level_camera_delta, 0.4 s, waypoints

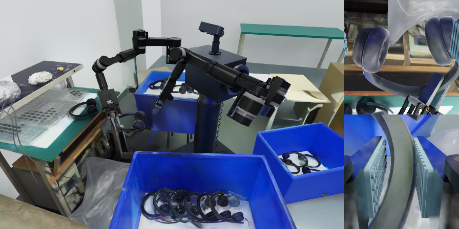R -306 698 911, 34 73 -59, -83 -6 -55, 18. L -92 626 966, -47 88 2, -12 -4 -99, 70. Camera 775, 0 56 83, 100 0 0

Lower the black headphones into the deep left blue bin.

R548511446499493501482 L500501504500501500501
